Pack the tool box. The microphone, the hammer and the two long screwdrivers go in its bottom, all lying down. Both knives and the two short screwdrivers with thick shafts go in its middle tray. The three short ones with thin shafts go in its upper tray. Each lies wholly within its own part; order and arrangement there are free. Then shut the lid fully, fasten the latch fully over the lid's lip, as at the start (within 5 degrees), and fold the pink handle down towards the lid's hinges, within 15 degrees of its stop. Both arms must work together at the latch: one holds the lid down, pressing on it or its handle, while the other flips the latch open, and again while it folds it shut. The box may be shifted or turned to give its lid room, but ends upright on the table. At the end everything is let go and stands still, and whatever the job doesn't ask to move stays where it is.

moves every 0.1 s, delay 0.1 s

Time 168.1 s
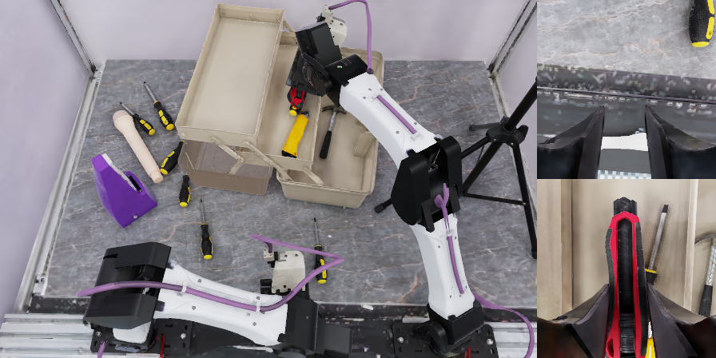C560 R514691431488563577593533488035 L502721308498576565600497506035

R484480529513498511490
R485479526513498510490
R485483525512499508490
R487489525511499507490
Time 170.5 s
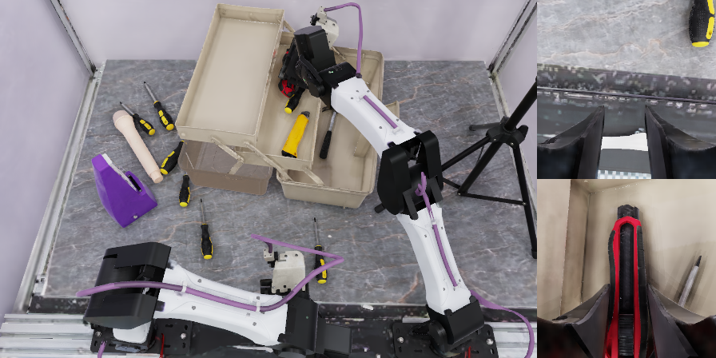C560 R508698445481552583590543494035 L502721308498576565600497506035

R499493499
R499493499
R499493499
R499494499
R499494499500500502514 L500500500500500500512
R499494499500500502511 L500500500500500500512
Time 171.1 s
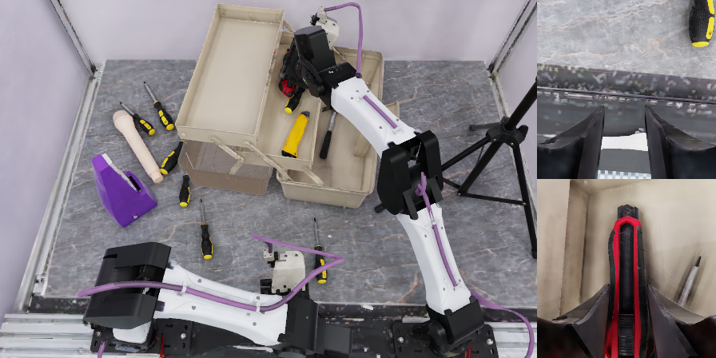C560 R508698445481552583590543494035 L502721308498576565600497506036

R499494499500500502511 L500500500500500500509
R499497498
R497497498
R497497497
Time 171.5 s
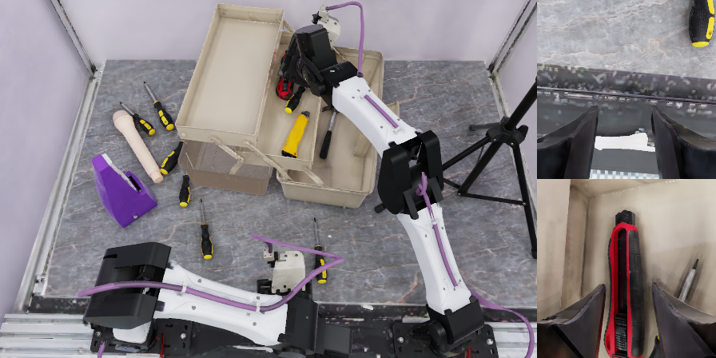C560 R509698445481552583590543493046 L502721308498576565600497506046

R499484490
R501471483
R503465480
R506454477502498501500
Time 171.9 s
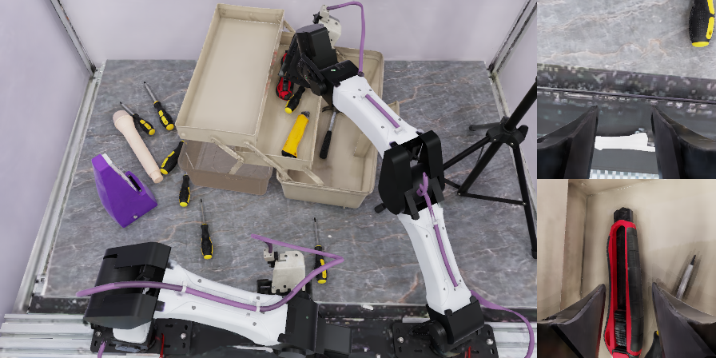C560 R510696444482553583590543492046 L502721308498576565600497506046

R507449476503498501500
R507457476502497500500
R511462476502496499500
R515468475502495498500
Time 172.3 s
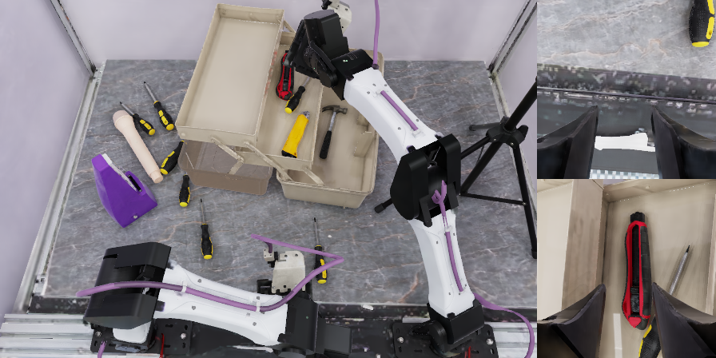C560 R512681438480550584589545494046 L502721308498576565600497506046

R518473475501494497500
R521471474502493496500 L509493510
R525469474504493496500 L519486519
R525473472503493495500 L526481524
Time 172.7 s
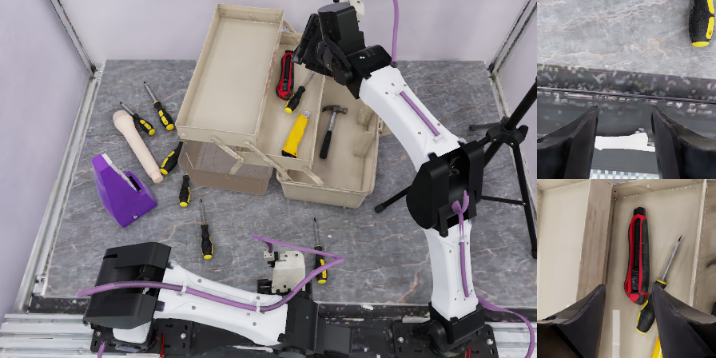C560 R517672431478549584590544498046 L502720309499576564600497506046

R526479469503493494500 L531487530
R525483468503493493500 L529499532501502504500
R526491467502494492500 L527508531502503506500
R525493466503494491500 L530515532502503504500
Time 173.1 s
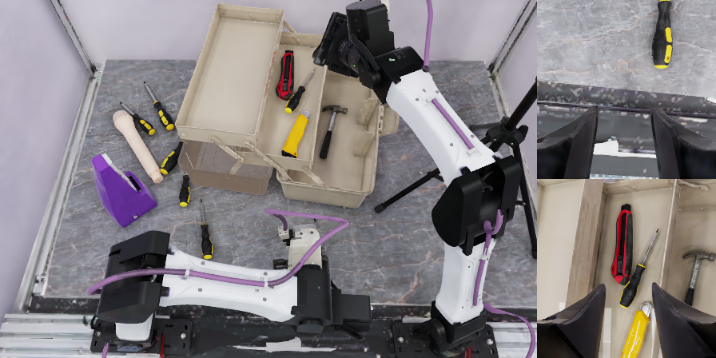C560 R527664422478549584591541500046 L511715317499577564600495508046

R526496465503495491500 L535517532502503502500
R525499465503495491500 L537519532502502500500
R524498465504495491500 L529515524
R523497465504495491500 L520510515
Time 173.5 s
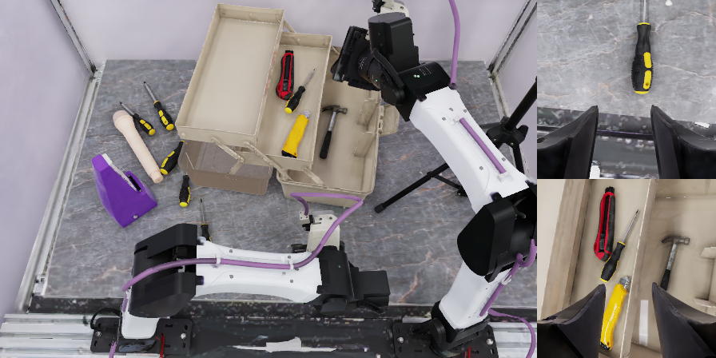C560 R535662410479550584594534503046 L518719325497577563600498507046

R522497467505496491500 L512505508502502499500
R522496466505496492500 L511502506
R522498465505496491500 L510503506
R522499467505496491500 L510503506
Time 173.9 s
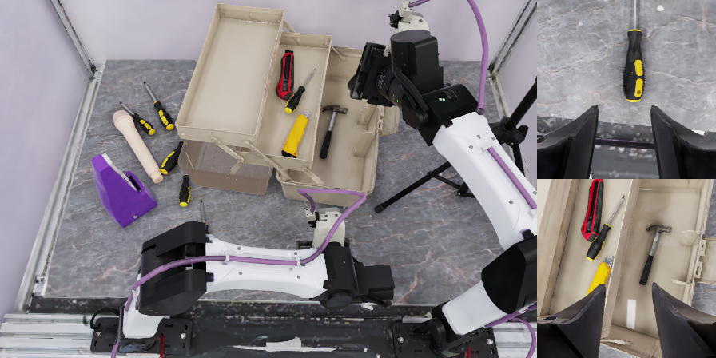C560 R542660398480549585596528506046 L520720326498577563600498506046

R523501466505496491500 L508503506
R524503466505496490500 L505503505
R524506467504496490500 L501502504
R524507467504496490500 L500499503
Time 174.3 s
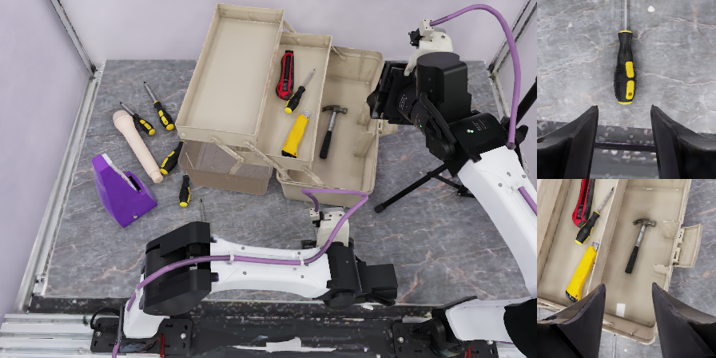C560 R549657386481545587597522509046 L522721327499577564600497505046

R525509467504496490500 L500499502
R524513467503496489500
R524514466503496489500
R522513467503496489500
